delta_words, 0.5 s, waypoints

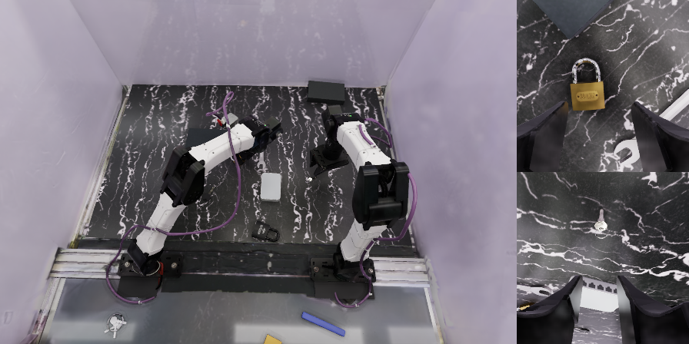R 196 841 446, 2 100 3, 32 2 -95, 33. L -67 870 530, -44 76 48, 70 -3 71, 60. Camera 929, 0 89 46, 100 0 0

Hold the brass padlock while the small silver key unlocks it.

R down 2 tipaway 0 open 1 L left 11 down 12 near 6 ccw 3 tipleft 3 close 1
